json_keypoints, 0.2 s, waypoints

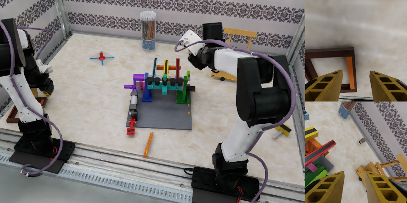R 400 -159 196, 80 28 -53, 58 -57 58, 31. L 199 417 54, 2 -3 -100, 16 -99 4, 42. Camera -433 -181 755, 69 17 -70, 23 -97 -1
{"right": {"points": [304.4, -192.7, 260.4, 385.4, -145.1, 181.6, 415.2, -173.9, 211.3]}, "left": {"points": [197.0, 421.5, 174.1, 203.9, 387.1, 55.3, 194.3, 447.9, 53.1]}}

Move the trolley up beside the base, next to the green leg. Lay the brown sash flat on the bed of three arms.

{"right": {"points": [336.7, -220.6, 274.4, 421.9, -162.8, 207.5, 450.3, -184.7, 244.6]}, "left": {"points": [187.2, 423.0, 178.1, 194.5, 393.2, 58.2, 182.7, 453.0, 58.1]}}
